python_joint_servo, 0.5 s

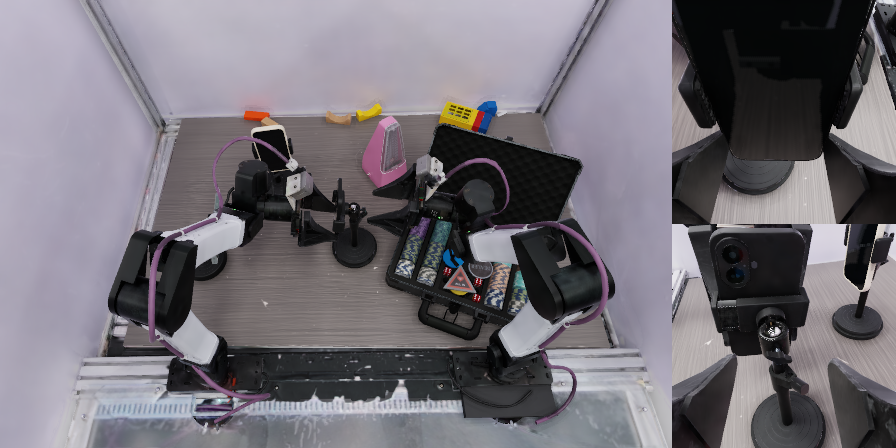R joints 17 93 33 73 -61 15, 299 -50 209, 18 98 10, 98 -17 -6, 70. L joints -19 92 46 19 71 20, 288 46 166, -2 -99 -16, -99 0 10, 71. Camera -175 18 965, 50 2 -87, -1 -100 -3
right.servo_j([0.298, 1.632, 0.581, 1.272, -1.072, 0.259])
right.gripper.move(0.070)
left.servo_j([-0.326, 1.606, 0.806, 0.329, 1.231, 0.343])
left.gripper.move(0.071)

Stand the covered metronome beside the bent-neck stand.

right.servo_j([0.299, 1.638, 0.582, 1.282, -1.070, 0.260])
left.servo_j([-0.319, 1.607, 0.826, 0.287, 1.251, -0.098])
left.gripper.move(0.030)
